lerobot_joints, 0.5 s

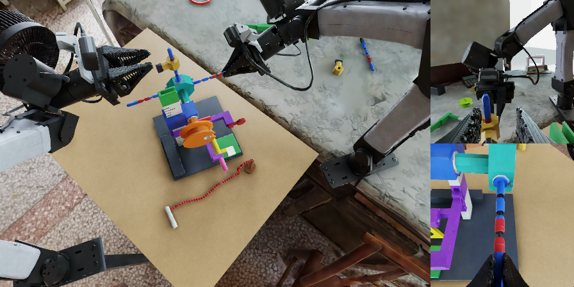R joints 22 95 64 -27 -54 -54, 293 -129 166, -2 87 -50, 100 4 2, 7. L joints -34 96 51 58 56 -8, 276 46 300, -1 -99 14, -100 0 -6, 29. Camera -83 15 709, 36 -10 -93, -32 -95 -2
{"right_j1.pos": 22.3, "right_j2.pos": 94.5, "right_j3.pos": 63.6, "right_j4.pos": -27.2, "right_j5.pos": -54.4, "right_j6.pos": -54.2, "right_grip.pos": 8, "left_j1.pos": -33.7, "left_j2.pos": 95.6, "left_j3.pos": 51.5, "left_j4.pos": 58.0, "left_j5.pos": 55.7, "left_j6.pos": -7.8, "left_grip.pos": 31}

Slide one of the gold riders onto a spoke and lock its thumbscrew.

{"right_j1.pos": 22.3, "right_j2.pos": 94.5, "right_j3.pos": 63.6, "right_j4.pos": -27.2, "right_j5.pos": -54.4, "right_j6.pos": -54.2, "right_grip.pos": 5, "left_j1.pos": -34.0, "left_j2.pos": 101.1, "left_j3.pos": 50.1, "left_j4.pos": 67.3, "left_j5.pos": 52.7, "left_j6.pos": -12.0, "left_grip.pos": 31}
